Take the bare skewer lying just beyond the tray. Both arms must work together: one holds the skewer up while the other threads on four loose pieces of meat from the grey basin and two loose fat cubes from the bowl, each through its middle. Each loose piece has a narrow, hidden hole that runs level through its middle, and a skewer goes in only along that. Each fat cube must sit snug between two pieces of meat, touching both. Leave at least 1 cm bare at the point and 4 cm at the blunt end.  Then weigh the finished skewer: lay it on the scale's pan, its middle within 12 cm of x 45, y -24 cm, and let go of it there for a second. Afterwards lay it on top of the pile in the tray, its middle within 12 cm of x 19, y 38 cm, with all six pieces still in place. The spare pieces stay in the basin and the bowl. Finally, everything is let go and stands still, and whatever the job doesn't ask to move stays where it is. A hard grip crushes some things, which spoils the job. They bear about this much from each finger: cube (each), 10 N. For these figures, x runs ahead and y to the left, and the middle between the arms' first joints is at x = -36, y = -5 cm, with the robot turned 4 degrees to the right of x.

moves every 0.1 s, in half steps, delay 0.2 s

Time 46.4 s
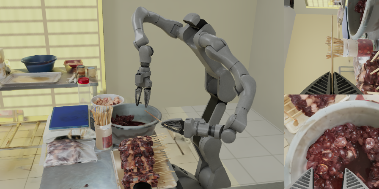C520 R500675677492598484409499542051e492551761 L527668605406501535501600499003e642614623

R511540485499508498500
R507524493
R503520498
R501520494500504500500
R501522494
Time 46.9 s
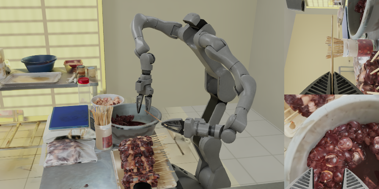C520 R502685673492598484412501547051e491562757 L527668605406501535501600499003e642614623

R502518496503504500500e498526494
R500516497e499524496
R508514497
R507512500500502500500
R504512499
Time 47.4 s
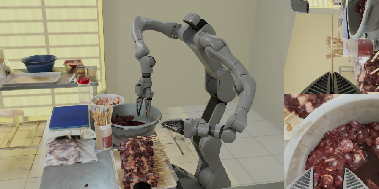C520 R501689671491598485413500550051e491566756 L527668605406501535501600499003e642614623

R504512499
R501508502
R498504501
hold
hold
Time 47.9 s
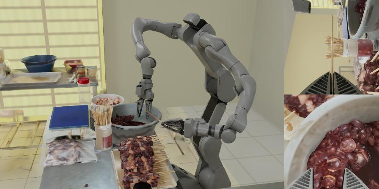C520 R502691671491598485414500551051e491568755 L527668605406501535501600499003e642614623

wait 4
R490526500 L500500500500500500499
R483546500
R493540500
R500532497
R501532494
R504530495
R504518495
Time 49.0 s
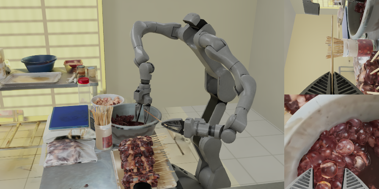C520 R499700671490598485414499551051e492573754 L527668605406501535501600499003e642614623

R502514496
R502514496
R503514498e501520502
R503512498e500520503
R504510499
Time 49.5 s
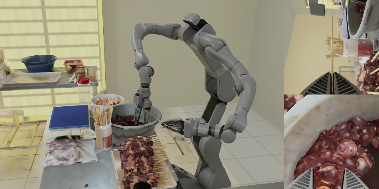C520 R499704670490598485414499551051e492577753 L527668605406501535501600499003e642614623

R503510498
R503510498
R506506498
R504504499
hold
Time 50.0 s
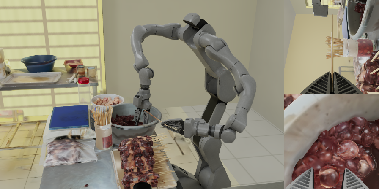C520 R498707670490598485414499551051e492580753 L527668605406501535501600499003e642614623

R504500502500500497480
R504500502500500497480
R504500502500500497493
hold
hold
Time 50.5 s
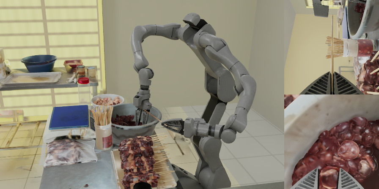C520 R499707669491598485414500551032e492581753 L527668605406501535501600499003e642614623

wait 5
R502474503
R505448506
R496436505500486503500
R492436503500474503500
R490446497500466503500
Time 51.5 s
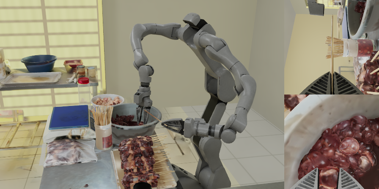C520 R500701671493599485413501550032e492577754 L527668605406501535501600499003e642614623

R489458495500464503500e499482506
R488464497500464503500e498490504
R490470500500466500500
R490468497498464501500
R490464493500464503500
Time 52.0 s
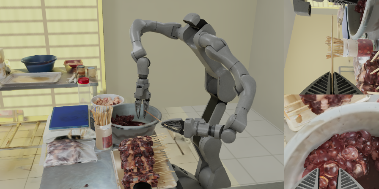C520 R500690670498599483402501521031e491570755 L527668605406501535501600499003e642614623

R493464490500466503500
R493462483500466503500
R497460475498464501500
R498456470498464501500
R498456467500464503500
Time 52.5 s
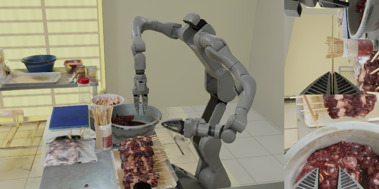C520 R499682668503598482401501489031e492566753 L527668605406501535501600499003e642614623

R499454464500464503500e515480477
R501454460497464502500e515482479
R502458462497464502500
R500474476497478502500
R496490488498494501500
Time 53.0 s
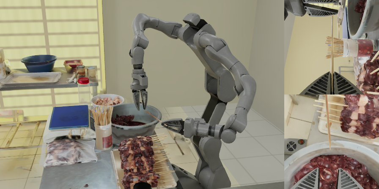C520 R500672661509598484409501458031e495561748 L527668605406501535501600499003e642614623

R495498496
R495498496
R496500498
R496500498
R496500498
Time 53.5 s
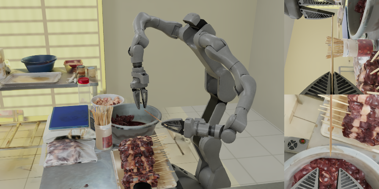C520 R501669659510598484412501453031e496559747 L527668605406501535501600499003e642614623

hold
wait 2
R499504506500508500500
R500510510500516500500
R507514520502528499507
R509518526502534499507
